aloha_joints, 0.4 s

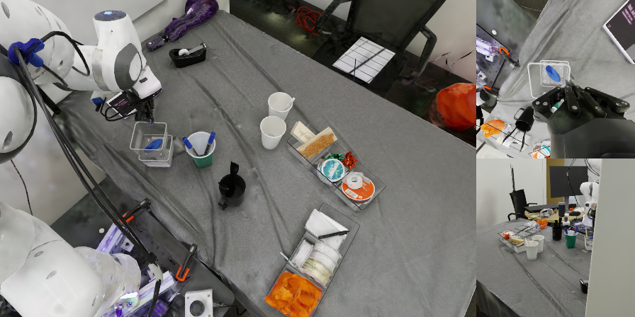R joints 5 7 28 -137 -6 136 87, 391 249 160, -11 -8 -99, 78 61 -14, 2. Camera 182 -291 894, 35 29 -89, 64 -77 0
[0.085, 0.121, 0.482, -2.397, -0.101, 2.367, 1.526, 0.03]

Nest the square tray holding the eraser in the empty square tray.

[0.107, 0.275, 0.452, -2.387, -0.253, 2.478, 1.652, 0.00]
